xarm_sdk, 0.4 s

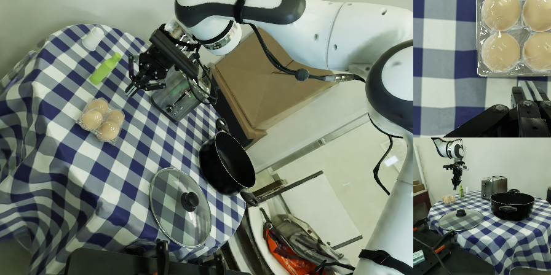R 565 247 109, -32 8 -94, 23 97 0, 0. Camera 6 495 508, 63 -63 -45, -14 -67 73
arm.set_servo_cartesian([565.4, 246.7, 109.4, 179.7, -19.1, 166.7])
arm.set_gripper_position(2)

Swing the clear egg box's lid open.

arm.set_servo_cartesian([566.6, 250.6, 112.3, 179.7, -20.2, 166.1])
arm.set_gripper_position(1)
